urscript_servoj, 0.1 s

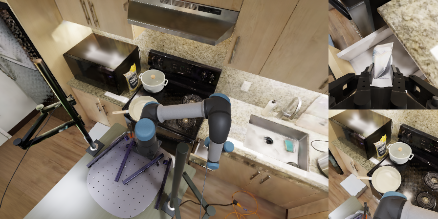R joints -254 -22 105 -156 -71 -132, 332 -399 31, 24 35 -91, 82 -57 0, 30. Camera -435 -337 1446, 55 27 -79, 44 -90 0
servoj([-4.4395, -0.3797, 1.8247, -2.7222, -1.2388, -2.3109])
rq_move(164)

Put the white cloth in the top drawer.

servoj([-4.4269, -0.2253, 1.7283, -2.7863, -1.2358, -2.2954])
rq_move(255)
